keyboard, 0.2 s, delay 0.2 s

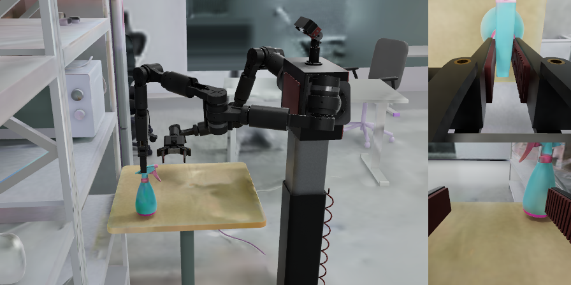R -174 760 1853, 7 9 -99, -100 -1 -7, 84. L -268 696 1626, -1 100 0, 7 0 -100, 15. Camera 898, 0 34 94, 100 0 0

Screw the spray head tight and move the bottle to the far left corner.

R> z2 L> s1 x3
